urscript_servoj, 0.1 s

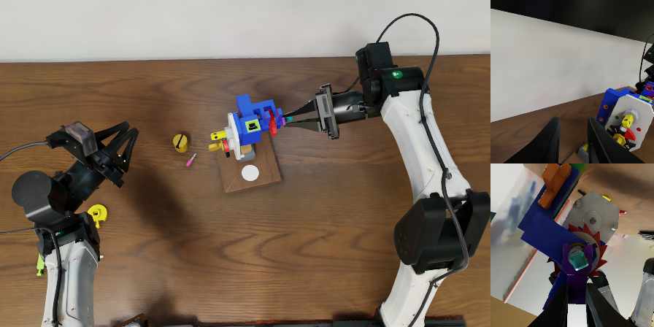R joints 5 118 111 -71 -70 69, 409 -56 272, -1 94 -34, -83 -20 -52, 14. L joints 22 74 38 40 61 -15, 370 246 315, 79 -62 3, -61 -77 18, 21. Camera 50 42 932, 38 -1 -93, -3 -100 0
servoj([0.0899, 2.0658, 1.9366, -1.2317, -1.2180, 1.1991]) # right
rq_move(216) # right
servoj([0.3865, 1.2946, 0.6718, 0.6978, 1.0660, -0.2551]) # left
rq_move(196) # left

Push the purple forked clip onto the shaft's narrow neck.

servoj([0.0923, 2.0756, 1.9297, -1.2396, -1.2342, 1.2015]) # right
rq_move(255) # right
rq_move(198) # left
